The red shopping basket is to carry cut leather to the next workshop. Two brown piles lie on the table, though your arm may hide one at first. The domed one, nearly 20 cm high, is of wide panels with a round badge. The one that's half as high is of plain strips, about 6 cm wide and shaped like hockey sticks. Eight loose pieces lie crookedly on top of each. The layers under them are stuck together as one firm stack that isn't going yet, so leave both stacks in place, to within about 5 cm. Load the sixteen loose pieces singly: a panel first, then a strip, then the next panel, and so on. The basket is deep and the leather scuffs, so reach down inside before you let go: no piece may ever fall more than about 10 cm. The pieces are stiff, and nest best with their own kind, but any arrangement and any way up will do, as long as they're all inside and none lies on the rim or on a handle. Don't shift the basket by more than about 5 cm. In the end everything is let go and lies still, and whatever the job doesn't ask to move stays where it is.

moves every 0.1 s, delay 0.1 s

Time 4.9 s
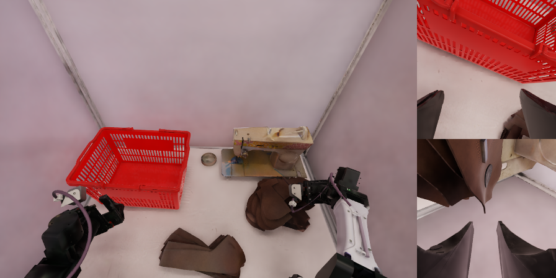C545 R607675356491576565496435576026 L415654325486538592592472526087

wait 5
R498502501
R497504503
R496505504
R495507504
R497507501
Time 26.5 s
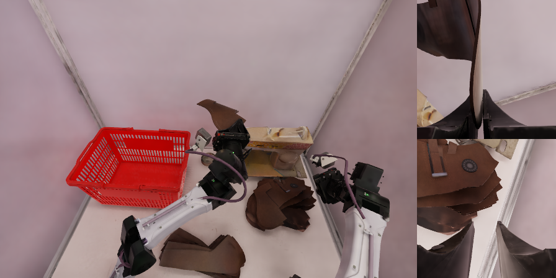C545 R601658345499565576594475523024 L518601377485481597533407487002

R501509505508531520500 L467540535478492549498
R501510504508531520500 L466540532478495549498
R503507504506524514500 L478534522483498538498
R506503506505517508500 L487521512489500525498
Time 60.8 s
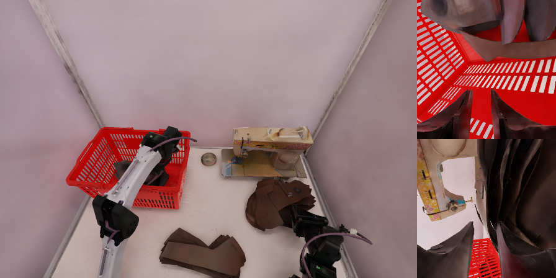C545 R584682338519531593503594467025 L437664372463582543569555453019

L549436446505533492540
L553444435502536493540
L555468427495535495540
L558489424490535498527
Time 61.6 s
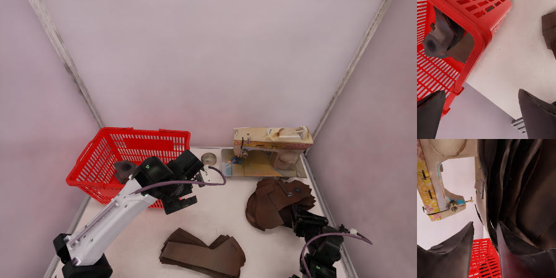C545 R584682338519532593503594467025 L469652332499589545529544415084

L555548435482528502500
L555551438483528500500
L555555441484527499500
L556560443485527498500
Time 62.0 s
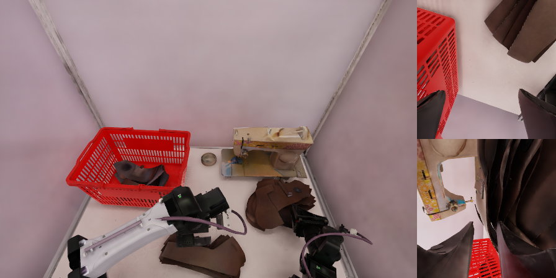C545 R584682338519532593503594467025 L482669312501596528501528404084

L549561454488523499500
L541564465490519500500
L527555481492512501500
L516543491494507500500
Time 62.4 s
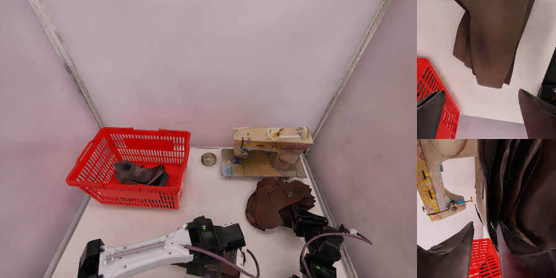C545 R584682338519532593503594467025 L491687299501598518482518403084

L512524496496504498500
L510512497497503497500
L510506497498503498500
L508505497498503499500
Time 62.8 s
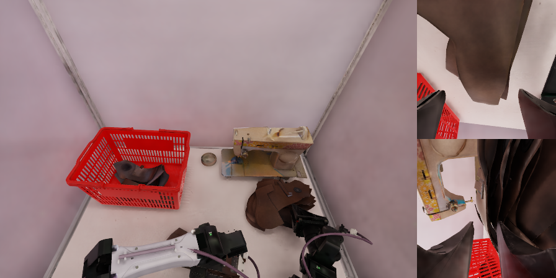C545 R584682338519532593503594467025 L492691299502598517481517403084

L506505497497503499500
L506505497497503499500
L505504497498503500500
L504504497
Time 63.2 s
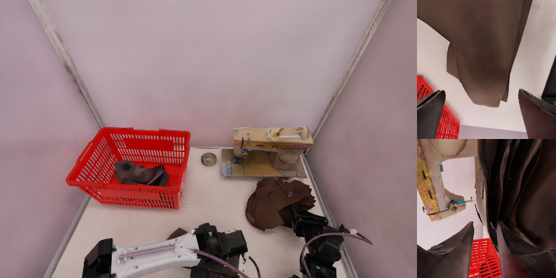C545 R584682338519532593503594467025 L494692299503599516480516403084

L502503498
L502500499
L501498499
L501498500
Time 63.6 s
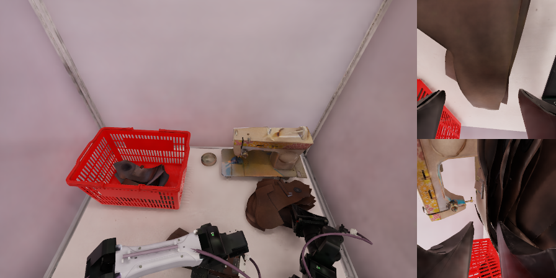C545 R584682338519532593503594467025 L494693299502599515479515403084

L501498500
L501498500
L501498500
L501498500
L501498500
L501498500
L501498500
L501498500
L501498500
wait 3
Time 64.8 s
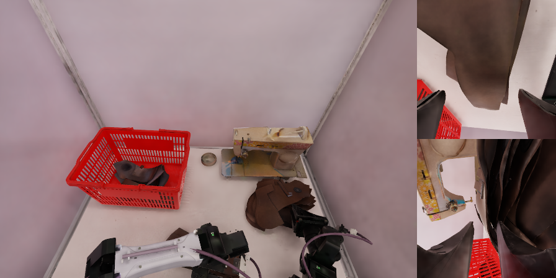C545 R584682338519532593503594467025 L494693299503599515479515403084

hold
L501503501500500499500
L503505501499500497500
L501508501
L498510501
L495511500
L496509500
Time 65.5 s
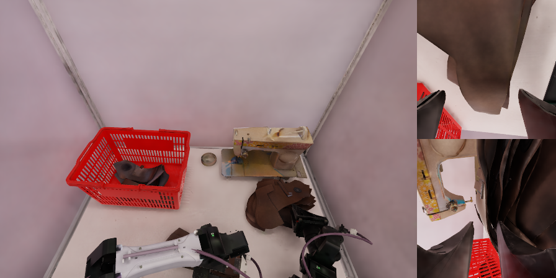C545 R584682338519532593503594467025 L495695299504599515479516403084

L497506500
L497506501
L496507500
L495507500
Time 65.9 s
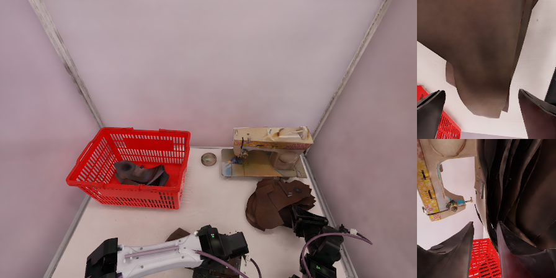C545 R584682338519532593503594467025 L495696299505599515479516403084

L495507500499500501500
L494506500
L494505500
L494505500
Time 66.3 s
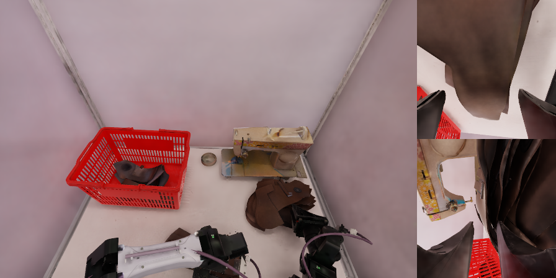C545 R584682338519532593503594467025 L495697299505599515479516403084

L494505500
L494505500
L494505500
L495504501
L498501501
L500499502
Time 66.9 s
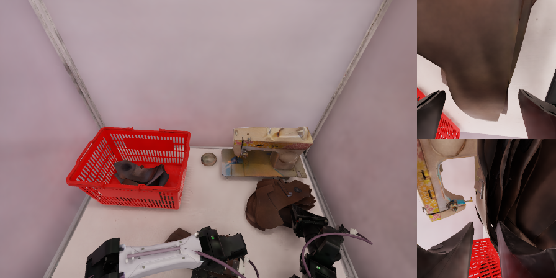C545 R584682338519532593503594467025 L494699298503599515479515403084

L500498501
L500498501
L499498500
L499498500
hold
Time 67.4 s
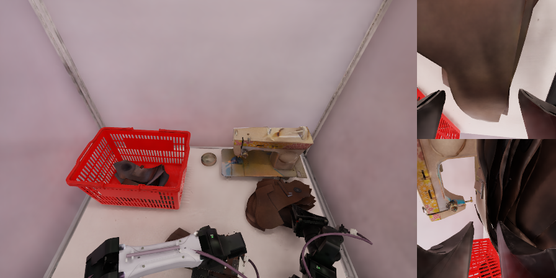C545 R584682338519532593503594467025 L494698299504599514479515403084

hold
hold
hold
L500500500500500500463
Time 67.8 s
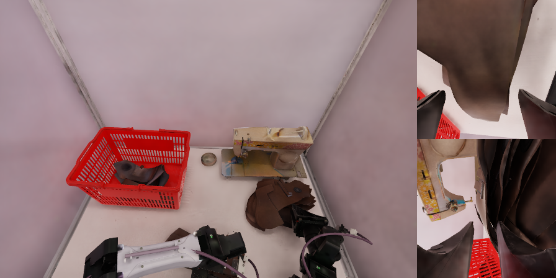C545 R584682338519532593503594467025 L494698299504599515479515403084

L500500500500500500463
L500500500500500500473
L500500500500500500486
L500500500500500500486
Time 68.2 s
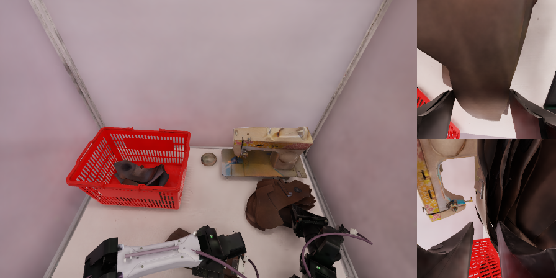C545 R584682338519532593503594467025 L494698299504599514479515403061

L500500500500500500486
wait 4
R496501501502494500500 L495481497498498501490
R491502502505487501500 L490462494496495502490
R489503503507484500500 L487440505495485494490
R486500504509481499500 L486426517495476486490
R486492504510484496500 L479427526494468482490
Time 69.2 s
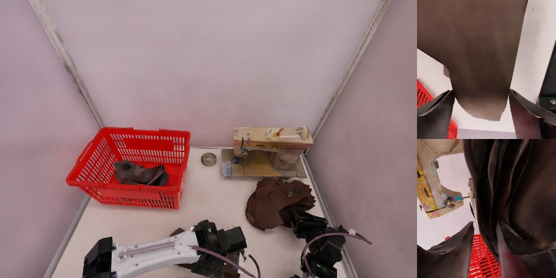C545 R583686338511533594500594467025 L493689300507599512485513402061

R490486503510488494500 L476432528493465481490
R493486502508492493500 L476442525492466481490
R496488501507495494500 L478450523491466481490
R498491501505497495500 L478453522490467480490
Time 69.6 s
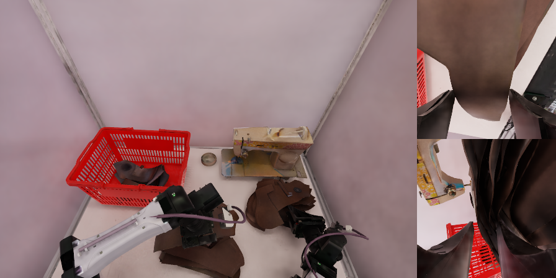C545 R580685339502529596502596471025 L485666313525596514526508404061

R499493500504498495500 L480452523491466479490
R499495502503498496500 L479453525492466478490
R500497504502499497500 L480454525492467477490
R500500508 L479457526492467476490
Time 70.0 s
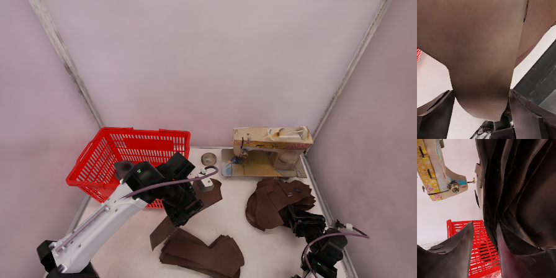C545 R580683340501525597507597475025 L476653324538590521558494419061

R500501510 L479459527492467476490
R500503512 L479461528492467475490
R501501513 L479461529492467475490
R503499512 L478464531492467475490
